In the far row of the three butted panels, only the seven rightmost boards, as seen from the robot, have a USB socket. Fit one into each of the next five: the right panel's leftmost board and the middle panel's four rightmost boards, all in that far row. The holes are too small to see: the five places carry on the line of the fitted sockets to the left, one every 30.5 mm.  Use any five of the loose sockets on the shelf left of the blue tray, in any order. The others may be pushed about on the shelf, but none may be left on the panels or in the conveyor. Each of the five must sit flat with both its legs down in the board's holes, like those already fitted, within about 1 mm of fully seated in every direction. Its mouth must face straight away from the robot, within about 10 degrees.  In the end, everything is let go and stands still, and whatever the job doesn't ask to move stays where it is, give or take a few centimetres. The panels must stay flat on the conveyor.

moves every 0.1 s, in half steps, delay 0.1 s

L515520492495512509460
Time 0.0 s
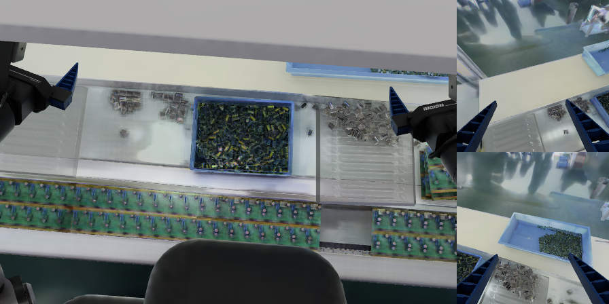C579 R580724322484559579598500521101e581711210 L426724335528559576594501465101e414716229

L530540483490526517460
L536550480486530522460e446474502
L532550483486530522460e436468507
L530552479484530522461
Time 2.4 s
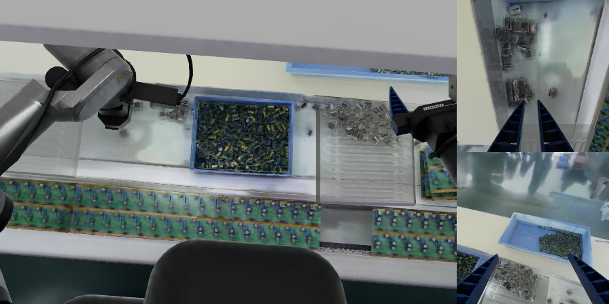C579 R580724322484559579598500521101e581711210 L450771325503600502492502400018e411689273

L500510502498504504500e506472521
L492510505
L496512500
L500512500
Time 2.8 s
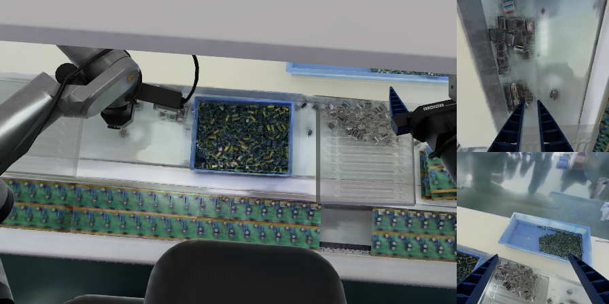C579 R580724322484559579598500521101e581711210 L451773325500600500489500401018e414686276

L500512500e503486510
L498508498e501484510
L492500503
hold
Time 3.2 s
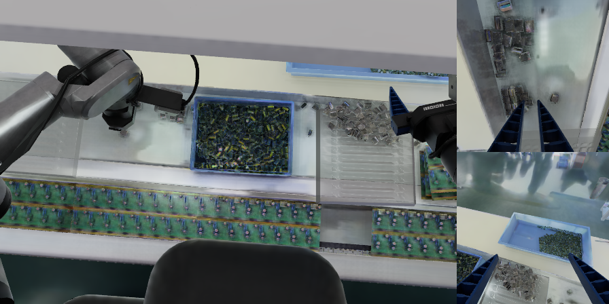C579 R580724322484559579598500521101e581711210 L451775325500600500488500401018e414684277

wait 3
L498504500
L498508500500502500500
L498512498
L500510498
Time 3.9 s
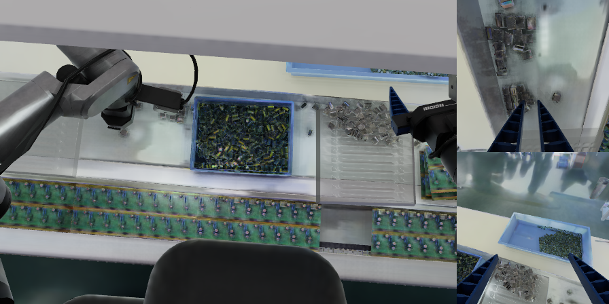C579 R580724322484559579598500521101e581711210 L450776325500600501488501401018e414684277

L500510498498502500500e503490508
L500512498500504500500e503488510
L494510501
L496508500
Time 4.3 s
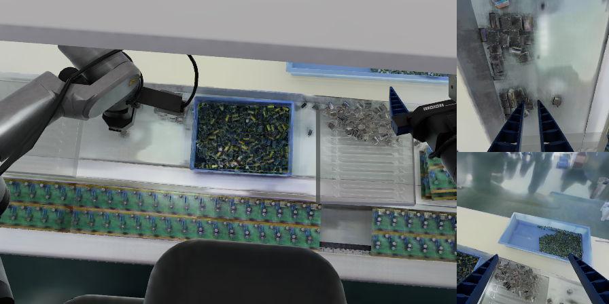C579 R580724322484559579598500521101e581711210 L450778325500600500486500401018e415683278

L500508500
L502512498
L502510498
L500508498
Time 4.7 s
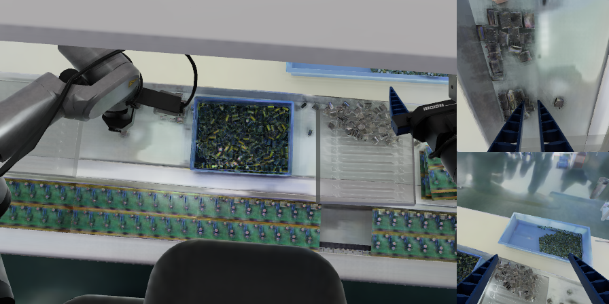C579 R580724322484559579598500521101e581711210 L450780325501600501486501401018e415684278

L500500500
hold
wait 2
L499502494
L499502488
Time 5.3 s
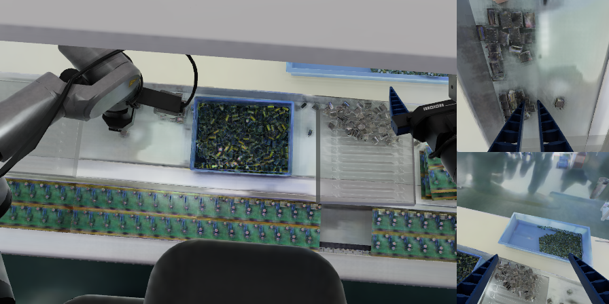C579 R580724322484559579598500521101e581711210 L450780325500600501486501401017e415684278

L498502484
L496502484
L497494488
L495488494
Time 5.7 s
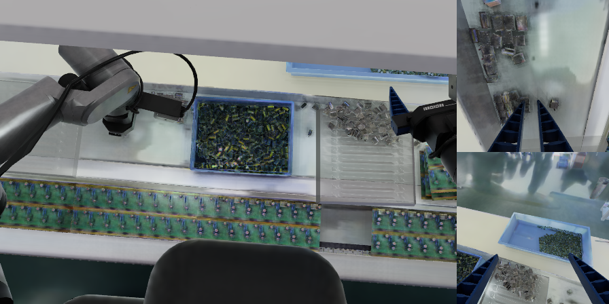C579 R580724322484559579598500521101e581711210 L450779323501600500486501401017e413684277

L499482506
L503478514e501476512
L506478519e506476516
L498484518
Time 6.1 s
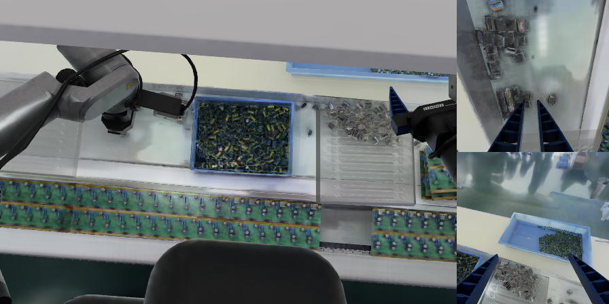C579 R580724322484559579598500521101e581711210 L450776324501600500486500401017e413681278

L499498510
L500508502
L502510500
L502506500
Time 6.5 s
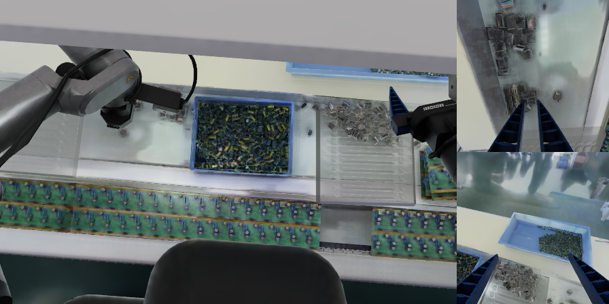C579 R580724322484559579598500521101e581711210 L450776326500600500486500401017e414680279

hold
hold
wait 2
L500504498
L502510496500504500500
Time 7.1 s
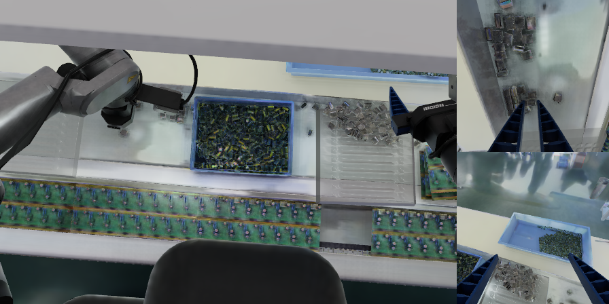C579 R580724322484559579598500521101e581711210 L450776326500600500486500401017e414681279

L502510496
L502510498500504500500
L500510500
L500512498500502500500
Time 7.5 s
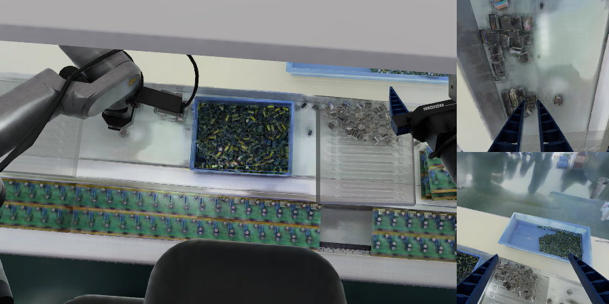C579 R580724322484559579598500521101e581711210 L451778326500600501483501401017e415681279

L500512498
L500512498
L500510498
L498506498
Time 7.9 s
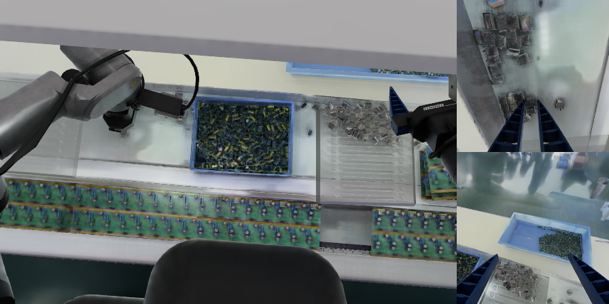C579 R580724322484559579598500521101e581711210 L451780325500600501483501402017e416682279

Le505494506
Le505492506
hold
hold
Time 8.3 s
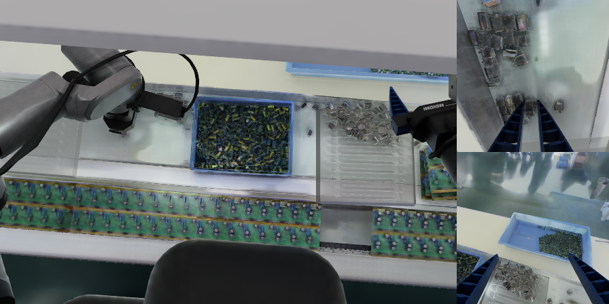C579 R580724322484559579598500521101e581711210 L451781325500600500482501402017e416682279

hold
L500500502500500500491
L500500502500500500491
hold
